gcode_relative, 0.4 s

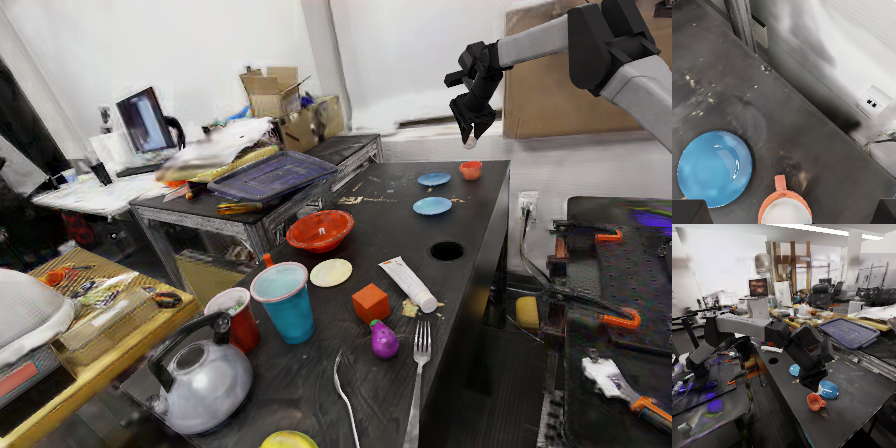R 438 -423 122, 45 -44 -77, -70 -72 0, 33. Camera 229 544 439, 55 -69 -47, -83 -51 -22

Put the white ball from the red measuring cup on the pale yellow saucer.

G91 G1 X0.2 Y0.6 Z-0.9 A0.0 B0.0 C0.0 S22.2
